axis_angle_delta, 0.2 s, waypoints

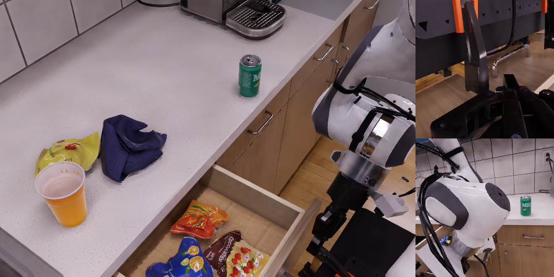R 217 -96 137, 8 65 -76, 11 75 65, 0. Camera 93 427 949, 43 -56 -71, -79 -61 0

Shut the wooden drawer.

position: 0.8 -0.5 -0.7; rotation: -1.00 -0.05 0.06 0.9; gripper: 0.0
